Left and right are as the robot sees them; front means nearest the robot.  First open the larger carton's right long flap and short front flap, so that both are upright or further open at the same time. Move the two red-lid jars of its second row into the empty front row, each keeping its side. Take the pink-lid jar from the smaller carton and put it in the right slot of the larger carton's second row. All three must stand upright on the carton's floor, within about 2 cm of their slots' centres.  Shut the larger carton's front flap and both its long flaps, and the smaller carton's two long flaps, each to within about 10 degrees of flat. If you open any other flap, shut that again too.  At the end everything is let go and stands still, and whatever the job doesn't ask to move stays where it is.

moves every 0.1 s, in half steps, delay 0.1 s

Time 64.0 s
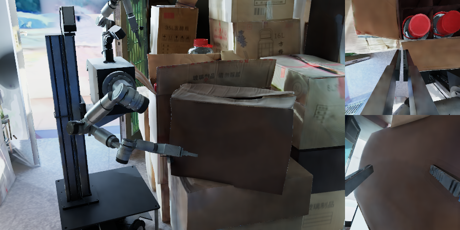C520 R523675597586536536451534580092e400646611 L451576774526596504513500401000e386541803

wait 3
Re499502497
R501500498498498499500e499506491
R500500494496496498500e499512480
R502500490493492497500e500518470
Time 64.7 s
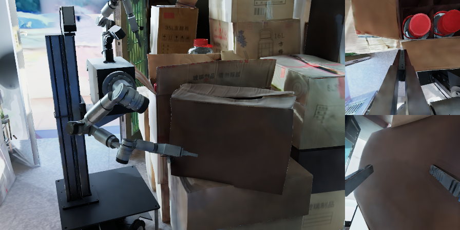C520 R523675596586537537451536579092e400648608 L451576774526597504513500401000e386541803

R503500488491490496500e501526457
R504498484489488495500e501526451
R505498483487486495500e504530439
R507496479485484494500e506532429
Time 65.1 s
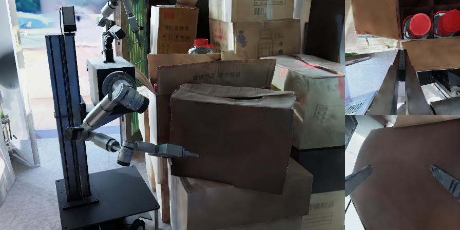C520 R524674592583537542444545570092e401653596 L451576774526597504513500401000e386541803

R507494477485484494500e509532420
R511492474483482493500e513532410
R513488473481480494500e522532401
R517484470477478493500e527528392
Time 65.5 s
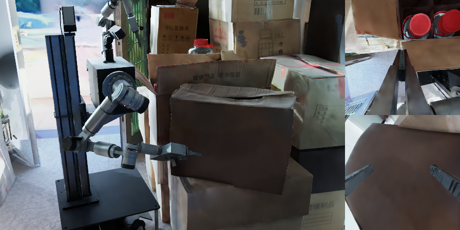C520 R526673588579539547439554558092e403659580 L451576774526597504513500401000e386541803

R517480468476476490500e533520388
R519476469475476492500e539512384
R520472472475474492500e549504382
R524466473473474491500e557496378
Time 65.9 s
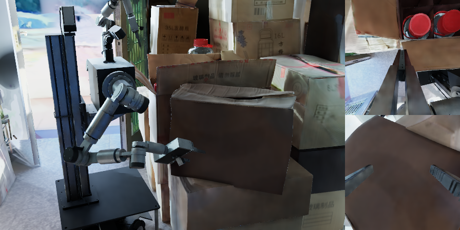C520 R530668581572543554434566535092e412661557 L451576774526597504513500401000e386541803

R526460474473474491500e562484381
R527454477473472491500e570474382
R527450483471472492500e578462385
R527446487469472491500e584450392
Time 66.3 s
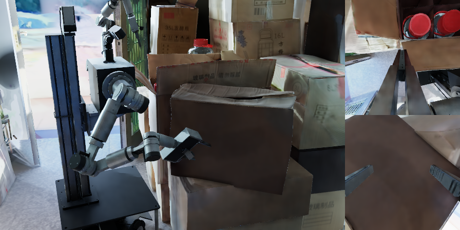C520 R535659576564551558434575507092e427656532 L451576774526597504513500401000e386541803

R526440494468472489500e587440400
R526436500468472489500e592428408
R524436505469472491500e596418419
R521432513467470491500e602408427
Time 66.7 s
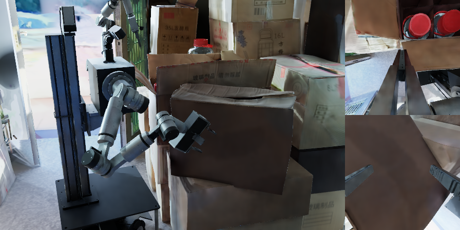C520 R541646576556560557442578476092e446642513 L451576774526597504513500401000e386541803

R517432522467470491500e602400443
R515432528467472491500e600394457
R508434534467474491500e596390473
R503436540467472491500e593386484
